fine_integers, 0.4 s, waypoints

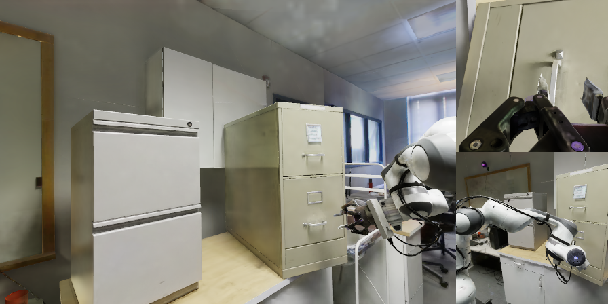R 533 -403 256, 90 24 -36, 37 0 93, 43. Camera 39 519 536, 81 -58 2, -58 -81 -2
53342,-40328,25635,13914,16525,12197,4318

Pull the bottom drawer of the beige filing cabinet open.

55824,-41841,25633,14501,15254,12523,4340
